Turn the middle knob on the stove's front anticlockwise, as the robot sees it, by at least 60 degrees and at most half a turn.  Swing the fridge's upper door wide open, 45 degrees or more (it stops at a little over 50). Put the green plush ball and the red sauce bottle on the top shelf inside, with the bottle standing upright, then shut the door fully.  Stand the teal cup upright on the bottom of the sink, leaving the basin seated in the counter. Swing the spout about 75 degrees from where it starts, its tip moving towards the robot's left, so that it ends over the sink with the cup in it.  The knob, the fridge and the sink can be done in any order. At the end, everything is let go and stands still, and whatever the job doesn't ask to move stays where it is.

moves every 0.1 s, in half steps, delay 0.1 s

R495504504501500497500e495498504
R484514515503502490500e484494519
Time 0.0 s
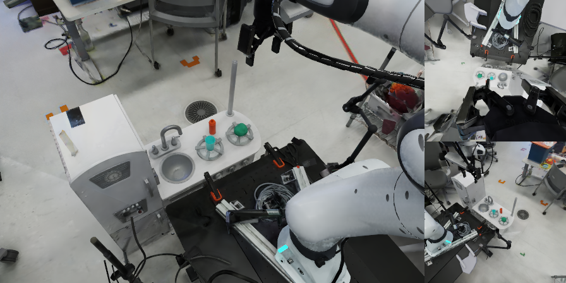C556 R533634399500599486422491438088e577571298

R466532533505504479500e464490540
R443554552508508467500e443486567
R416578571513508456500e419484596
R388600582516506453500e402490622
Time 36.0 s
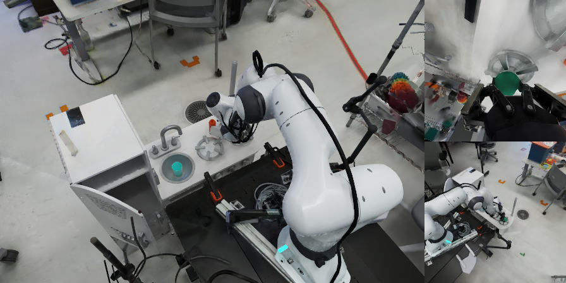C556 R541805472542588521420525555059e544657391

R498418490
R498430484
R498446477
R499462475
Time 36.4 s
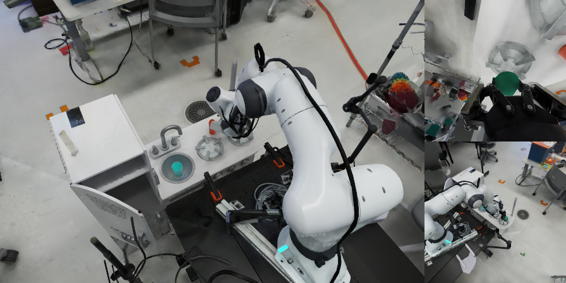C556 R541798474542588522420524555059e544652391

R499472475
R498476477
R496476480
R497478482
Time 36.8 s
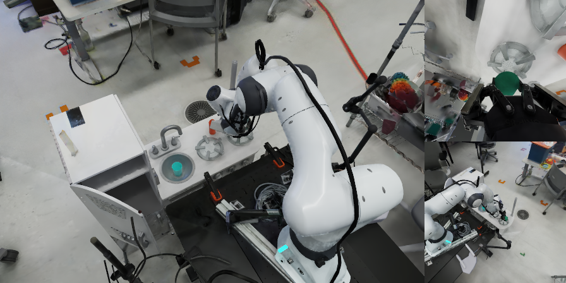C556 R541797474542588522420525555059e544650391

R499484481
R502494482
R503502486
R503506492
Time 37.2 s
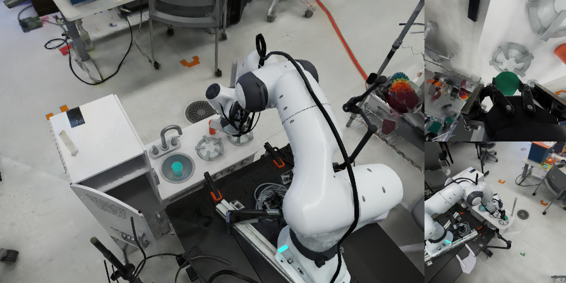C556 R540793471542588521420526554059e543646391

R502506499
R500506504
R498504507
R498504507
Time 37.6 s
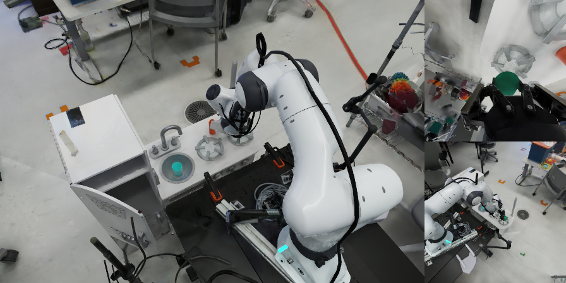C556 R541794470543588520420526554059e543646391

R498504507
R498504507
R498504507
R498504507
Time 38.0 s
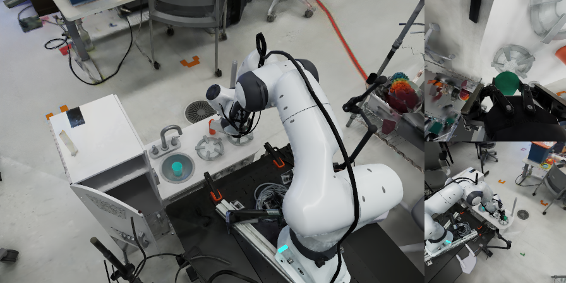C556 R541794471543588520420526555059e543646391

R500504504
R500506504
R501506502
R501506502
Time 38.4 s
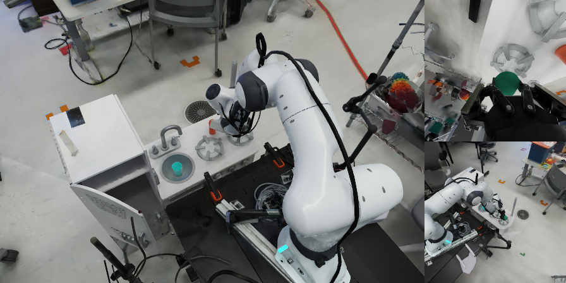C556 R541794471542588521420525555059e543646391

R500506500
hold
hold
hold
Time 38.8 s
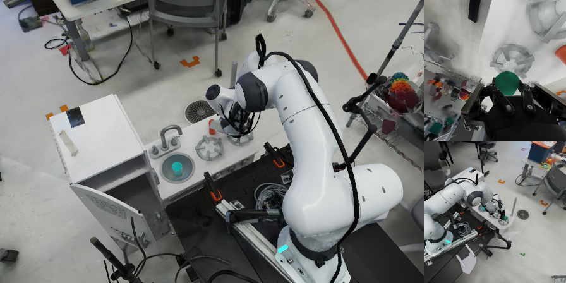C556 R541795471542588521420525555058e543647391

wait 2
R500480500
R499464498
R487426488503498501490
R475392475505498502490
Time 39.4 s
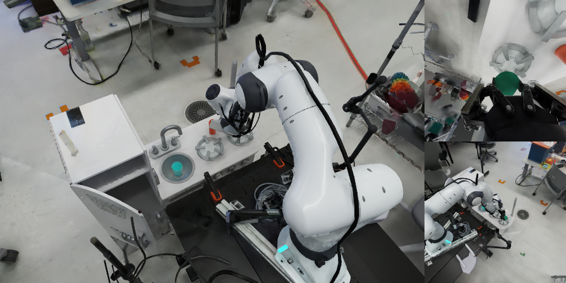C556 R540793472542588522420525555058e542644390

R447374448511494502490
R428366419517490500490
R445398420512492498490
R440406406514492497490
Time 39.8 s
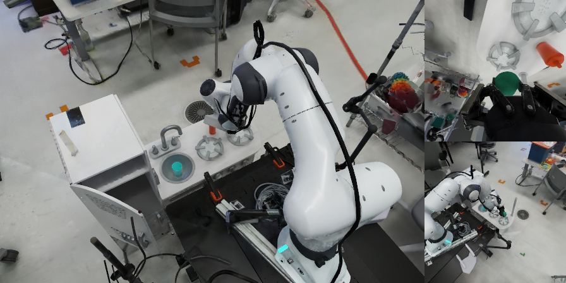C556 R530779469540587529418519554058e538633386

R436410403516492498490
R425404396522490500490
R414396390523488499490
R409390387524488501490
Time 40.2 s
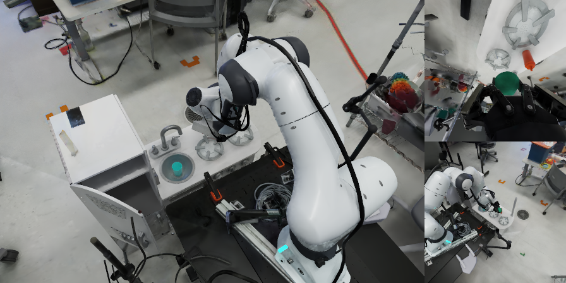C556 R517769458538583540416514553058e528621378

R411388389524488501490
R429398401522490500490
R447406413520490496490
R458416424518492497490
